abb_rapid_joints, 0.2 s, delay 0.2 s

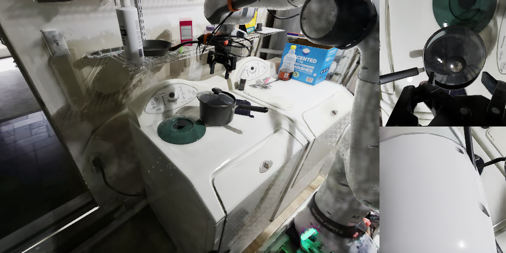R joints 24 15 -39 -95 14 104 67, 610 -94 238, -3 8 -100, 99 11 -2, 87. Camera 2 512 570, 66 -47 -59, -59 -81 -1
MoveAbsJ [24.1,14.7,-39.0,-94.8,13.6,103.7,66.9], vmax, fine, tool0;
g_MoveTo 87.4;

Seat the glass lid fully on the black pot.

MoveAbsJ [21.9,16.7,-38.0,-96.9,17.4,106.9,64.1], vmax, fine, tool0;
g_MoveTo 86.9;
